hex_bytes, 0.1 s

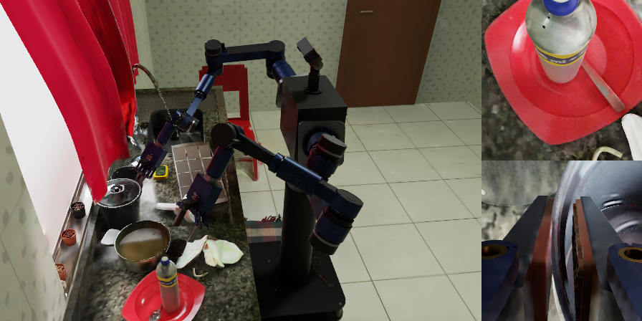R -436 1086 1417, -50 70 -50, -81 -19 55, 7. L -170 878 905, -46 82 -34, -59 1 81, 74. Base. Camera 1360, 0 56 83, 100 0 0

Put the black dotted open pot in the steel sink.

7DC7D47B87E87F783DFFF800800800800800800018800800800
